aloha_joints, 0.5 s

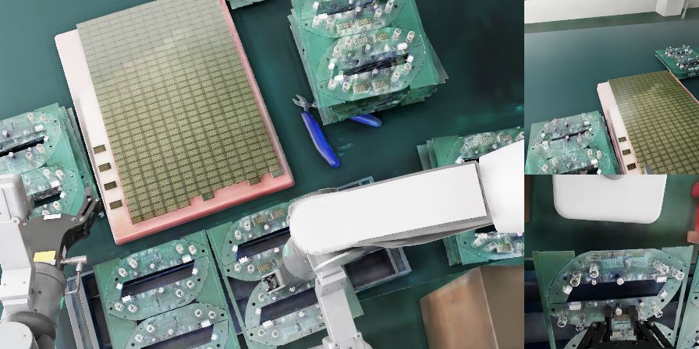R joints 90 34 -120 -110 -17 -13 53, 299 -56 57, -1 14 -99, -6 99 14, 20. L joints 7 18 3 -125 -24 60 8, 468 209 171, 81 -13 -58, -16 -99 0, 70. Camera 172 19 992, 30 -9 -95, -28 -96 0
[0.130, 0.310, 0.061, -2.189, -0.428, 1.044, 0.137, 1.00, 1.562, 0.586, -2.095, -1.916, -0.304, -0.234, 0.930, 0.28]

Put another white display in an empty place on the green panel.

[0.130, 0.310, 0.061, -2.189, -0.428, 1.044, 0.137, 1.00, 1.621, 0.615, -2.068, -1.944, -0.248, -0.265, 0.969, 0.29]
